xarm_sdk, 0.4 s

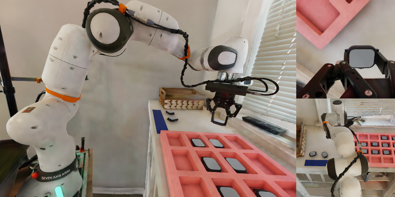R 666 -139 70, 2 -1 -100, -41 91 -2, 52. Camera 150 -474 286, 39 89 -26, 92 -38 7
arm.set_servo_cartesian([665.9, -139.2, 69.8, -179.1, 0.6, -156.0])
arm.set_gripper_position(502)

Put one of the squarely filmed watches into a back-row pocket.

arm.set_servo_cartesian([643.0, -207.2, 84.7, -179.8, -0.1, -172.2])
arm.set_gripper_position(110)
